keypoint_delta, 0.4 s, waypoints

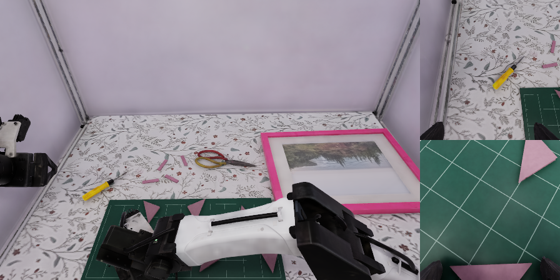R -170 617 330, -31 81 50, 84 -2 54, 92. L -410 429 435, 4 72 70, 100 -1 -5, 84. Camera 635, -3 64 77, 100 5 0

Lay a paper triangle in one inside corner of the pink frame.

R500500500523499515476501485 L500500500505500500496500500
